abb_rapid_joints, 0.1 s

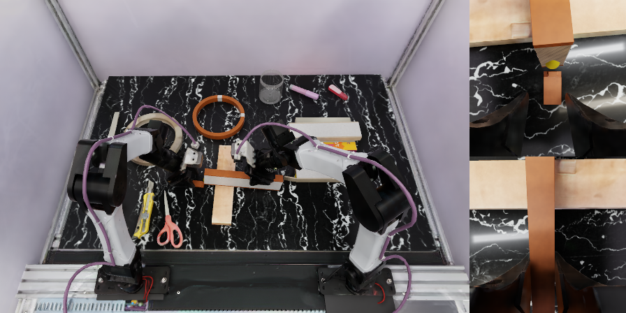R joints 33 104 64 -22 -34 -45, 292 -26 55, 3 68 -73, 100 -5 -1, 22. L joints -8 110 64 -43 50 88, 310 158 25, -8 -76 -65, -99 12 -1, 45. Camera -174 7 949, 52 2 -85, 1 -100 -2
T_ROB_R: MoveAbsJ [32.6,103.9,64.1,-22.4,-34.1,-45.2], vmax, fine, tool0;
T_ROB_R: g_MoveTo 21.9;
T_ROB_L: MoveAbsJ [-8.1,109.6,63.6,-42.6,49.9,88.5], vmax, fine, tool0;
T_ROB_L: g_MoveTo 45.2;

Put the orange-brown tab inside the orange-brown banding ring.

T_ROB_R: g_MoveTo 0.0;
T_ROB_L: MoveAbsJ [-8.4,110.2,61.5,-40.0,49.8,86.9], vmax, fine, tool0;
T_ROB_L: g_MoveTo 44.8;
